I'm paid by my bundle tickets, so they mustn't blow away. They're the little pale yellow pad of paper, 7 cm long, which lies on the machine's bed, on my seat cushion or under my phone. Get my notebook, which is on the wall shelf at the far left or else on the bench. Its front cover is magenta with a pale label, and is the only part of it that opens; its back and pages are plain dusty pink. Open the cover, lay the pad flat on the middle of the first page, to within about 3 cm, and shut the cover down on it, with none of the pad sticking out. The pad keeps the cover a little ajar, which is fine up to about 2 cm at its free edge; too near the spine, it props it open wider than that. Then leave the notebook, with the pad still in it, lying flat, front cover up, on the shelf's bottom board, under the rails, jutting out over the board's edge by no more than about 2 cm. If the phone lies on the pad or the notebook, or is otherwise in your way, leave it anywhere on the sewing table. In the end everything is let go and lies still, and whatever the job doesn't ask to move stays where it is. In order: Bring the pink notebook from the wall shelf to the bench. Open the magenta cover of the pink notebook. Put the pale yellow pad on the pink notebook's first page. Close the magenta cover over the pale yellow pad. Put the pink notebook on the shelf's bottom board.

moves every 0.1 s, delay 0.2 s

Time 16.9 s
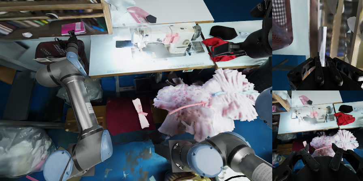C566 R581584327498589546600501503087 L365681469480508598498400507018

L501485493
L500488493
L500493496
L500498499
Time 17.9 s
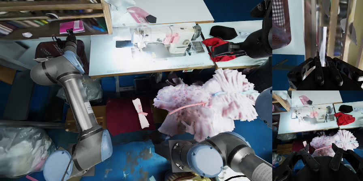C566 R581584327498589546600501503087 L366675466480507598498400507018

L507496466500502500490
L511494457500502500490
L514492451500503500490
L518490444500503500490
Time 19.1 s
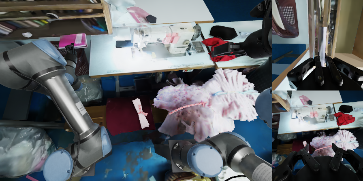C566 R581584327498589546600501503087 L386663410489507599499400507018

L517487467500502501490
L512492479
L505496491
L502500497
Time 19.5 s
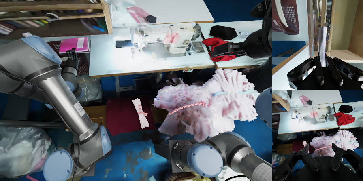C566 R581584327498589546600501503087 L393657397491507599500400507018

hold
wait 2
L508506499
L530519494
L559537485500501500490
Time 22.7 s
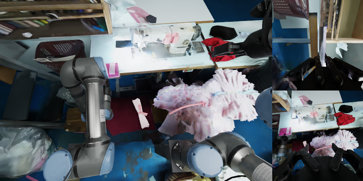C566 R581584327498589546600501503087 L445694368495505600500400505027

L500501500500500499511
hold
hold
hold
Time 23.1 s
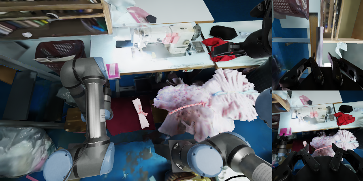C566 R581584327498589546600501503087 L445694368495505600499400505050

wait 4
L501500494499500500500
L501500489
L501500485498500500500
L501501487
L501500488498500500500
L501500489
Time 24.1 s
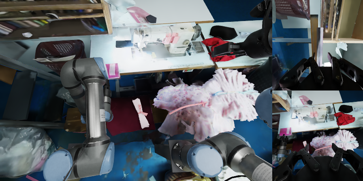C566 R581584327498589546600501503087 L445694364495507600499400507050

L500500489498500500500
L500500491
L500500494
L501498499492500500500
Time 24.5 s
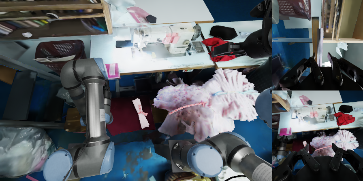C566 R581584327498589546600501503087 L445694360495509599499400509050

L501496503485500500500
L501493505480500499500
L500493506481499499500
L500493505480499499500
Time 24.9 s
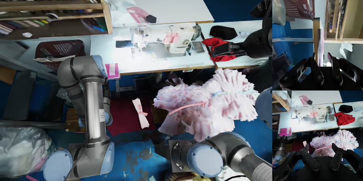C566 R581584327498589546600501503087 L445694361495524597498403524050

L501492505480499499500
L501492505480500499500
L501492505480500499500
L500494503488500500500
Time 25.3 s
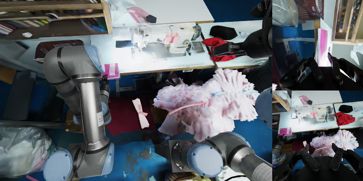C566 R581584327498589546600501503087 L445692362494548587496412548050

L501496501495500500500
hold
hold
hold
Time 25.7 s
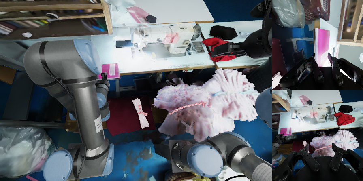C566 R581584327498589546600501503087 L445691363494558581496418558050

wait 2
L500499504
L499499507
L498499510
L499499507
L499499505
L499498502
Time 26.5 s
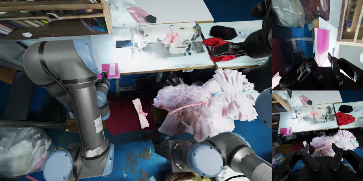C566 R581584327498589546600501503087 L445691366495558582496418557050

L499498502
L499497501
L499498501
L499498501
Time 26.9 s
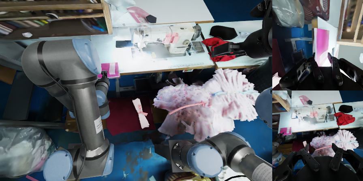C566 R581584327498589546600501503087 L445690366495558582496418558050

L500499501
L500498501
L499498502
L499498502
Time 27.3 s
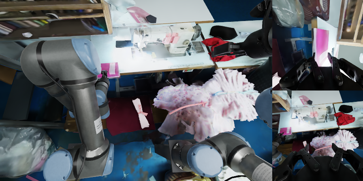C566 R581584327498589546600501503087 L445689366495558582496418558050

L499498501
L500498501
L499496502
L499494503
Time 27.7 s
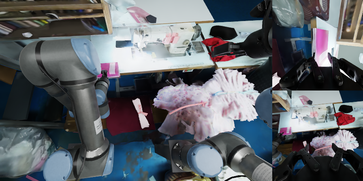C566 R581584327498589546600501503087 L445689367495558582496418557050

L499490505
L499488506
L499491505
L499496502
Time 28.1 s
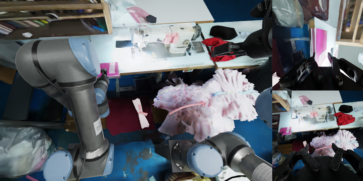C566 R581584327498589546600501503087 L445686368495558581496418558050

hold
hold
L499495503498500500500
L498490506496500500500
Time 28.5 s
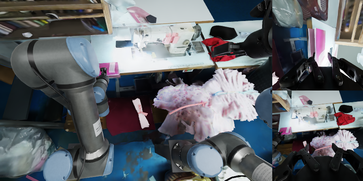C566 R581584327498589546600501503087 L445685369495558582496418557050

L497485509495500500500
L496485509495500500500
L496485508495500500500
L496485508495500500500
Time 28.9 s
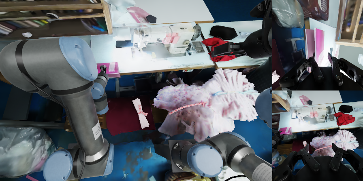C566 R581584327498589546600501503087 L444681371495562578496422562050

L497486508495500500500
L497487508496500500500
L495487509495500500500
L494488509494500500500
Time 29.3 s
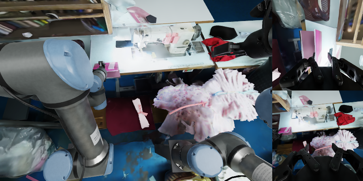C566 R581584327498589546600501503087 L443676374495567574496426567050

L493487511493500499500
L493488510493500499500
L492488510494500499500
L493488510494500500500
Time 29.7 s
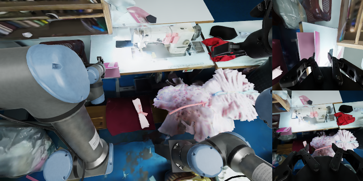C566 R581584327498589546600501503087 L441672377496573568495432573050

L494490509494500500500
L493490510493500500500
L492492511493500500500
L492492513492500500500
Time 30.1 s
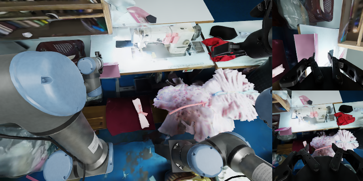C566 R581584327498589546600501503087 L439669380496578562495438578050

L493492513492500500500
L492492512492500500500
L492493511494500500500
L492494511493500499500
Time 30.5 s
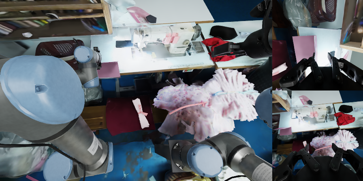C566 R581584327498589546600501503087 L436666385496584554495446584050

L492495512492500499500
L492495514490500499500
L493496514490500500500
L493497513491500500500
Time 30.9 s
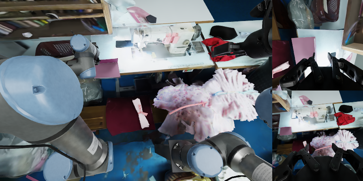C566 R581584327498589546600501503087 L434664389497589545494454589050

L493499511492500500500
L494500510492500499500
L494501510492500499500
L495500509492500500500
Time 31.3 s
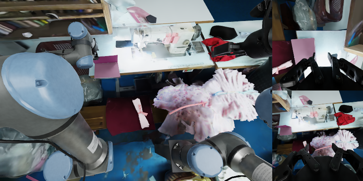C566 R581584327498589546600501503087 L432663393498593536494464593050

L496501508493500500500
L496501507494500500500
L497501506495500499500
L497501504497500500500
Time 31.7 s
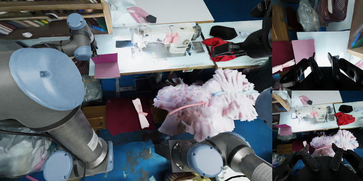C566 R581584327498589546600501503087 L430663396498596527494473596050

L498501504497500500500
L498502504497500500500
L499502505496500500500
L499502504496500500500
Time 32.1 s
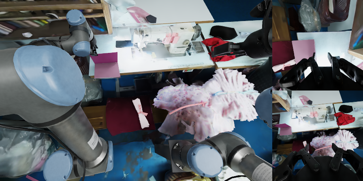C566 R581584327498589546600501503087 L429662398499597523494477597050

L499502504496500500500
L499501504496500500500
L499502504497500500500
L499501503
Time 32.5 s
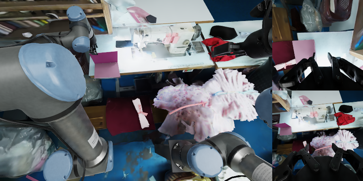C566 R581584327498589546600501503087 L429663399499598519494481598050

L499502502498500500500
L499501502497500500500
L499502503497500500500
L499502503
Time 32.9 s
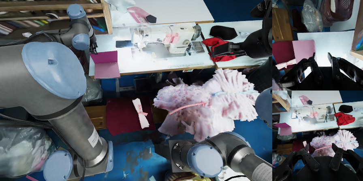C566 R581584327498589546600501503087 L429663400499599516494484598050

L500502503498500500500
L499501502497500500500
L499501503497500500500
L499502502
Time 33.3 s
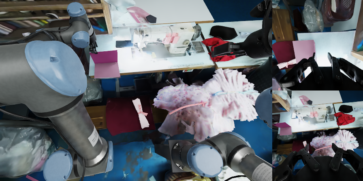C566 R581584327498589546600501503087 L428663401499599513494487599050

L499502503498500500500
L499502502
hold
hold
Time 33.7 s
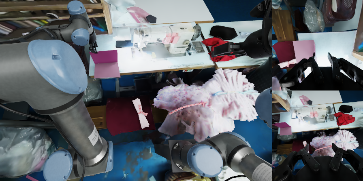C566 R581584327498589546600501503087 L428663402499599511494489599050

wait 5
R499501502
R497502508
R494505518501499500500
R490508528502499501500
R487511537503498501500
